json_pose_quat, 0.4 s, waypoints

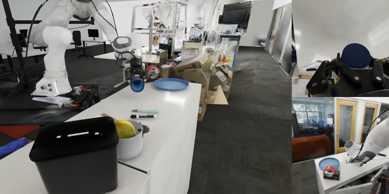R 495 -107 72, 3 -63 -78, 100 3 2, 66. Camera 496 -1098 409, 5 92 -38, 100 -5 0
{"arm": {"position": [0.495, -0.107, 0.072], "rotation": [0.245, 0.659, 0.674, -0.226], "gripper": 0.066}}

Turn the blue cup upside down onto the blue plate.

{"arm": {"position": [0.566, -0.041, 0.094], "rotation": [0.037, 0.719, 0.692, -0.043], "gripper": 0.026}}
